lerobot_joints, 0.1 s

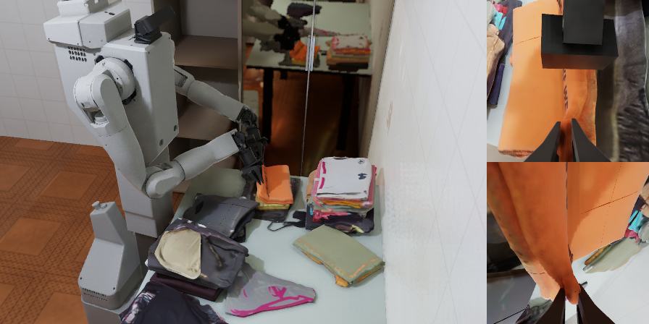R joints -16 5 61 81 122 -49 91, 470 170 120, 60 -30 -74, 80 28 54, 9. L joints -29 45 5 -105 -9 -6 44, 416 337 118, 48 -57 -66, -87 -26 -41, 9. Camera 962 -1461 1389, -27 78 -56, 94 33 0
{"right_j1.pos": -15.7, "right_j2.pos": 4.8, "right_j3.pos": 61.0, "right_j4.pos": 80.8, "right_j5.pos": 122.1, "right_j6.pos": -48.9, "right_j7.pos": 90.5, "right_grip.pos": 10, "left_j1.pos": -28.8, "left_j2.pos": 44.8, "left_j3.pos": 4.6, "left_j4.pos": -105.3, "left_j5.pos": -9.1, "left_j6.pos": -5.9, "left_j7.pos": 44.1, "left_grip.pos": 10}

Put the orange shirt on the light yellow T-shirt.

{"right_j1.pos": -14.8, "right_j2.pos": 4.4, "right_j3.pos": 61.7, "right_j4.pos": 79.6, "right_j5.pos": 121.4, "right_j6.pos": -50.1, "right_j7.pos": 89.2, "right_grip.pos": 0, "left_j1.pos": -29.2, "left_j2.pos": 43.9, "left_j3.pos": 3.6, "left_j4.pos": -104.4, "left_j5.pos": -10.6, "left_j6.pos": -7.1, "left_j7.pos": 43.3, "left_grip.pos": 0}
